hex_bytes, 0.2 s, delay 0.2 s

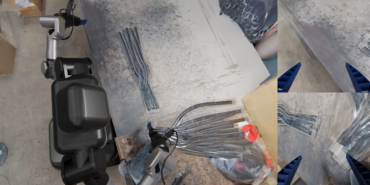R 96 1154 92, -5 81 58, 51 52 -68, 102. L -417 1041 843, 25 71 66, 93 1 -36, 102. Camera 1254, 0 96 28, 100 0 0

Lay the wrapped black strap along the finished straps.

8409997CC6317B287B000800800800800800800000
